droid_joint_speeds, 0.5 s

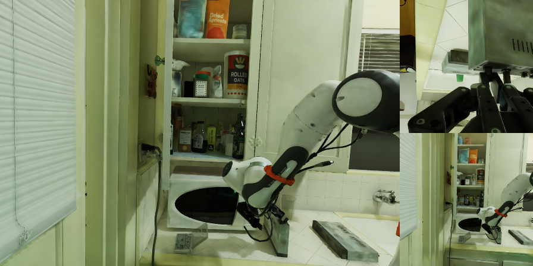R joints -10 6 13 -130 -56 110 135, 482 -154 161, -11 -77 -63, 99 -14 0, 11. Camera -94 486 553, 92 -39 -6, -39 -92 4

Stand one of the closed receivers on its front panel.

[0.00, 0.01, 0.00, 0.02, 0.01, -0.02, -0.02, 0.70]
